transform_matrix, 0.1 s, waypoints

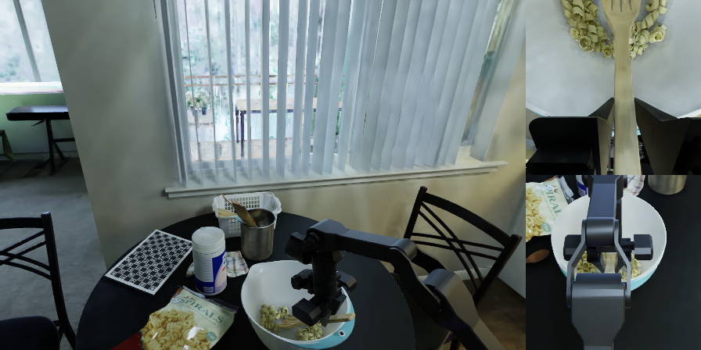R 407 191 158, -14 -8 -99, 44 -90 1, 18. Camera -98 517 818, 87 -26 -41, -28 -96 2
matrix: 0.885 0.443 -0.141 0.407 0.436 -0.897 -0.077 0.191 -0.160 0.006 -0.987 0.158; gripper: 0.018

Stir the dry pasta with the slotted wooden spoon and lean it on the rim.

matrix: 0.833 0.539 -0.126 0.410 0.529 -0.842 -0.104 0.186 -0.162 0.020 -0.987 0.159; gripper: 0.000
